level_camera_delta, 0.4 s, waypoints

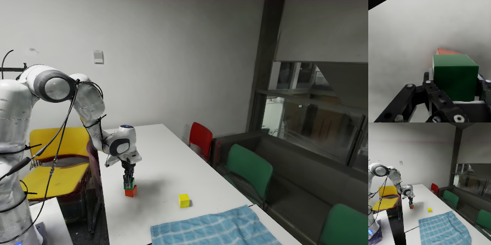R -280 674 926, -1 100 0, -1 0 100, 51. Camera 749, 1 31 95, 100 -4 0

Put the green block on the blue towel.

R503477497500500500460
